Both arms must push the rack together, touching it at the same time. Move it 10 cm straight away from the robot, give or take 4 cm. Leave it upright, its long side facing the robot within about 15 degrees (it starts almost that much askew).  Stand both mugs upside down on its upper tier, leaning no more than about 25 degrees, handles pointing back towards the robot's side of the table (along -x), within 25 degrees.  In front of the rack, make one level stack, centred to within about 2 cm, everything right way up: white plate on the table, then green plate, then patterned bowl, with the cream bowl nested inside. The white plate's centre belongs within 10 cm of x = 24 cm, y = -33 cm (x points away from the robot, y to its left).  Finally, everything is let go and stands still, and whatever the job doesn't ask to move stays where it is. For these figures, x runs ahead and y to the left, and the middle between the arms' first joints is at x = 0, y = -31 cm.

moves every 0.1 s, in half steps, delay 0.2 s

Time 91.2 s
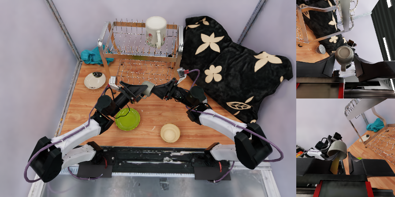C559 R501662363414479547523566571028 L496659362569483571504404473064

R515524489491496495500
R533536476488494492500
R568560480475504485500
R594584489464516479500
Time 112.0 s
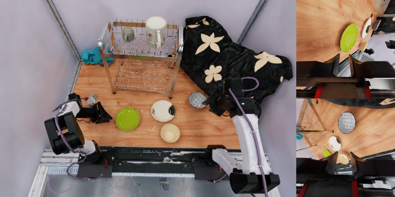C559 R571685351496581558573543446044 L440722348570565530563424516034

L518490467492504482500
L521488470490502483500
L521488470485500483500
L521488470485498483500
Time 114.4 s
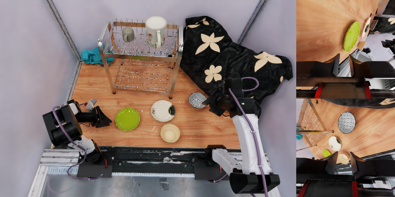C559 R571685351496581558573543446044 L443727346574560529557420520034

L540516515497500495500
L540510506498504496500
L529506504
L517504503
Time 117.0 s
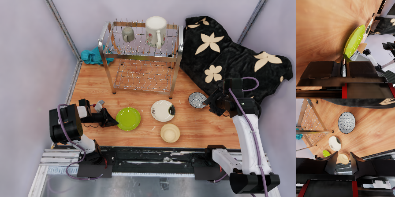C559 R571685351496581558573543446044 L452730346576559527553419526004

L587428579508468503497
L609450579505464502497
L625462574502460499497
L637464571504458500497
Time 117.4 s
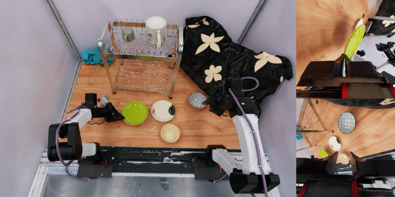C559 R571685351496581558573543446044 L468718351575558530553419524004

L641458576508458498497
L636460574511464499497
L629454579513468499497
L605448575518476496497
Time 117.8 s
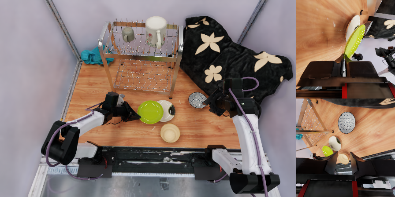C559 R571685351496581558573543446044 L491718351572563529555422531004

L586446562520482495497
L549454552520484495497
L525460550518484496497
L511464548517486494497
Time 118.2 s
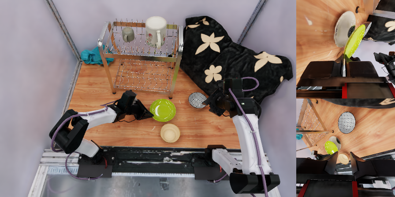C559 R571685351496581558573543446044 L505716353571564531555423532004

L507464549517486494497
L508464547519488493497
L508464547519488493497
L508466541517490494497
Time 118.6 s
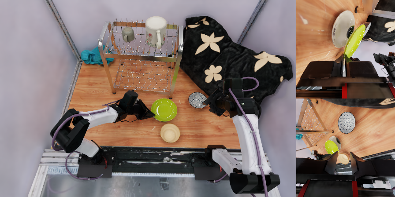C559 R571685351496581558573543446044 L506716354570564532555423533004

L505474531514492496497
L501486517508496498497
L499496507
hold
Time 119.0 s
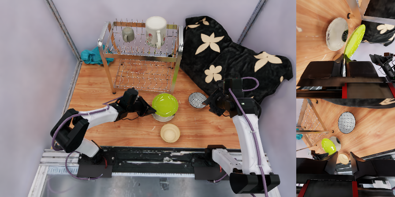C559 R571685351496581558573543446044 L507712359570559540551419529004

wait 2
L494524496492500510497
L487548495483500521497
L488562497481500526497
L485574496479500530497
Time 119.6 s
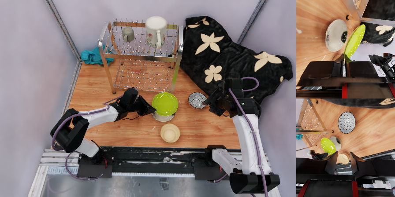C559 R571685351496581558573543446044 L507712360570560540552420530004

L489568494484502523497
L492558497490502516497
L492552493492502510497
L490550489493502510497
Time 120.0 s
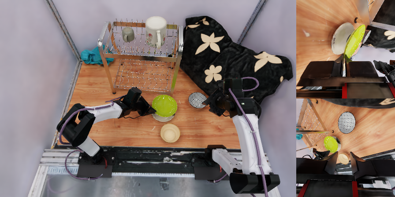C559 R571685351496581558573543446044 L507720361563569536559428536004

L493536490496504506497
L493526490
L492522488
L490520487
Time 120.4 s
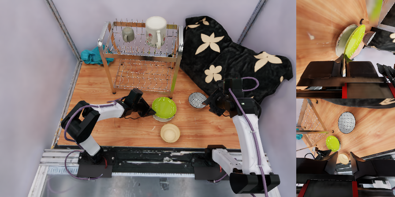C559 R571685351496581558573543446044 L507724361561571534560430537004

L490520487498502505497
L489522485498502505497
L490518487
L494512492
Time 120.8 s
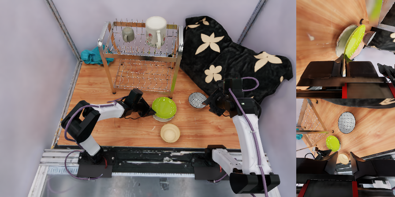C559 R571685351496581558573543446044 L506725361561571534561430537004

L499504498
hold
hold
hold
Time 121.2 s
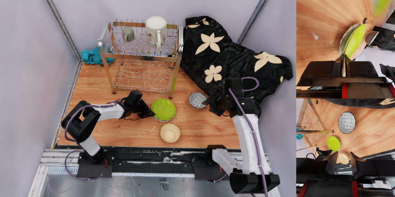C559 R571685351496581558573543446044 L506726360560572533562431537004

hold
R501508511497518508500 L500500496496500502514
R503518521494536516500 L501502493495502503512
R504540533486558526500 L483492482492502506510
R509560544478574532500 L465482468486502509500
R511580552470586536500 L449448462489500510500
R513588556467592537500 L439410464493498508500
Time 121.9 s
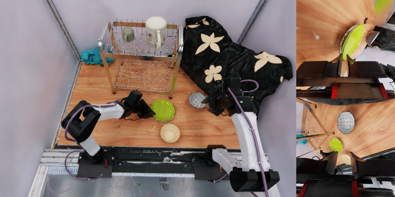C559 R570689353497585553557545431044 L504727358559574531564433538016

R514586549469588532500 L399402487503482505529
R516582543469580528500 L364414510508468507529
R513562529477560517500 L333438524509456509521
R513552518481542511500 L320464520508452512500
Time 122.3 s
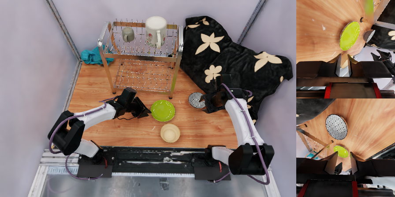C559 R571703360500594534517534407044 L493711359557572540560430539043

R510532507489524505500 L319482513504452514500
R507518501494514501500 L321484514504452514500
R505508497496508500500 L324476520507452510500
R504508494496504500500 L328474523509452509500
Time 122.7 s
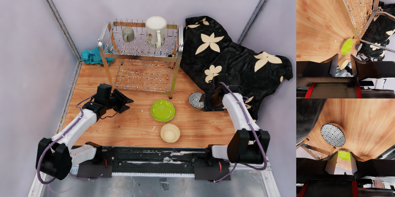C559 R572709363500596527500527404044 L465701366540567562548427548044

R504508494 L330468524510452507500
R504508494 L336460527513454505500
R504508494 L343452528515456504500
R503506492 L350442532518458505500
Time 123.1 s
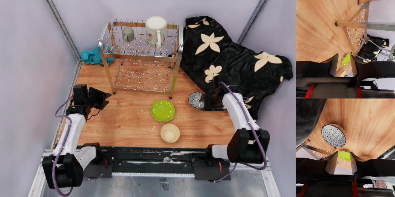C559 R572709364500596527499527404044 L434698372514564575534426557044

R503506492 L384450530515468504500
R502504495 L412458523512476503500
R502502495 L457468516509490500500
L481472511507498501500
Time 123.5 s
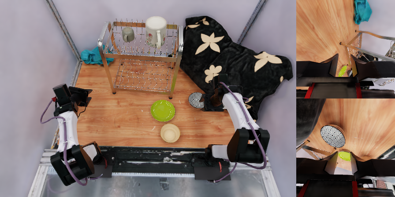C559 R573710363500597526499526403044 L413694375494561579522424561044

L497474508506502499500
L501474506506504499500
L501476506506504499500
L501476506506504499500
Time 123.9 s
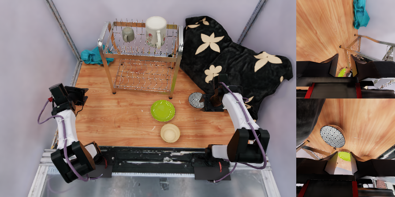C559 R573710363500597526499526403044 L410694376492561579521423561044

L500480504
L501490502
hold
hold
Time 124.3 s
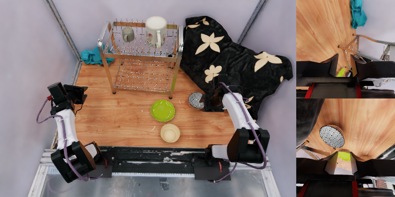C559 R573710363501597525499525403044 L410690377493558581522422558044

hold
hold
hold
R500512513506500499500
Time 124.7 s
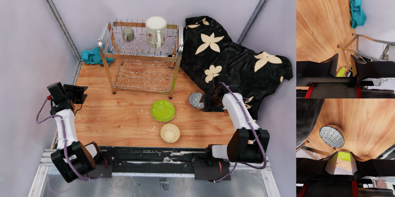C559 R573710363501597525499525403044 L410690377494558581522421558044

R501526526509500500500
R501540530511500499500
R500544538511500499500
R500546538509500500500
R499544536509500500500
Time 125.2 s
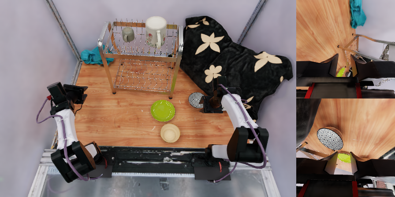C559 R573715363501597525499525403044 L410690377494558581522421558044

R499540527506500499500
R498538521503500501500
R499524518
R499514518
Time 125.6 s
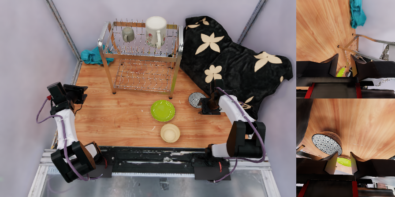C559 R573723364501597524498524403044 L410690377494558581522421558044

R497502517506500499500
R499500516506500499500
R498500514
R500500513
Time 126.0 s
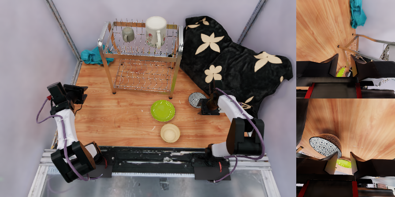C559 R573724365501597524498524403044 L410690376494558581522422558044

R498500510
R499502507
hold
hold
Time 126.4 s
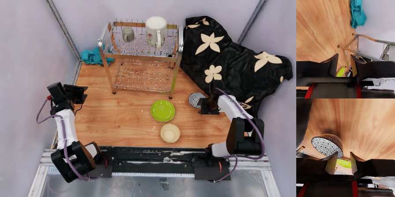C559 R573724366501597526498526403044 L410690376494558581522422558044

hold
hold
hold
R499500498500500500460
R499500498500500500460
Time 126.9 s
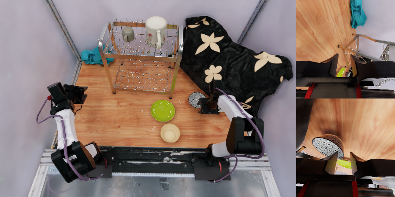C559 R573725367502597526498526403044 L410690376494558581522422558044

R499500498500500500469
R498500496
R499500494
R499500494
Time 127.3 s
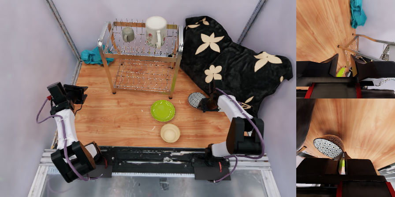C559 R573724367502596527497527404004 L410690376494558581522422558044

R497484479492498502497
R496466467486498502497
R474438453487488501497
R450410444492478502497
R408412439503460501497
R376416447513446505497
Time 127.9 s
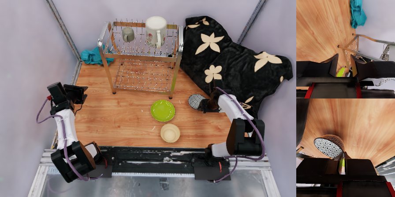C559 R571721361501598519501519402004 L410690376494558581522422558044

R351432463516434506497
R339442482512430508497
R342444516510434508497
R349444541511438510497
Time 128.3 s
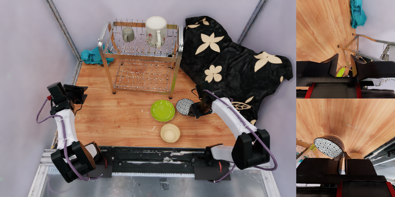C559 R550714350495598519535520408004 L410690376494558581522422558044

R379450552511454510497
R404454549512466512497
R437458536510480513497
R459460526510488513497
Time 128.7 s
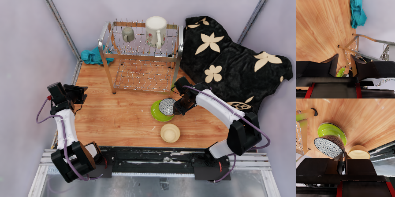C559 R532712353491598517558519420004 L410690376494558581522422558044

R472462520509492514497
R473464517509494514497
R473464517509494514497
R473464517509496514497
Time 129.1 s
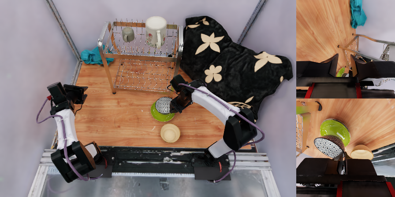C559 R530711355490598517560520422004 L410690376494558581522422558044

R476468515508496512497
R485480509506496508497
R491490504503498505497
R495494503
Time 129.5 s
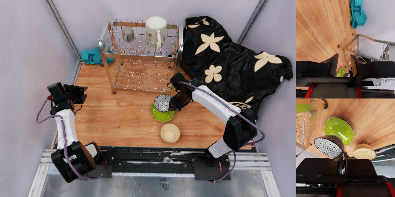C559 R528707357486597520560524424004 L410690376494558581522422558044

R495496504
R498496505
R498496505
R498496505
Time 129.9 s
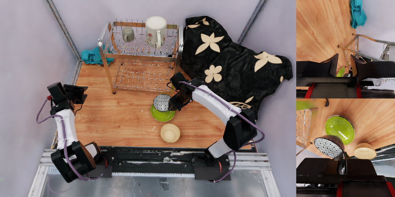C559 R527707357485597520560525424004 L410690376494558581522422558044

R499496503
R499498503
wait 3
R496514511507500501497
R492526521513500505497
R495546518513500505497
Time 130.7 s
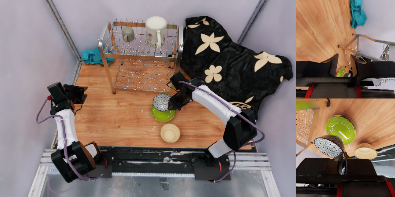C559 R527707357484597521560526425004 L410690376494558581522422558044

R503566507509500500497
R511568495
R511560495
R514554491500500496497
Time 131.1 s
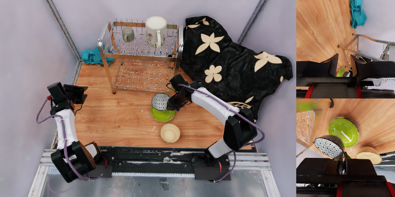C559 R526713359481595525559531426004 L410690376494558581522422558044

R516552488497500493497
R516542488497500493497
R515536489497500493497
R515532489497500493497
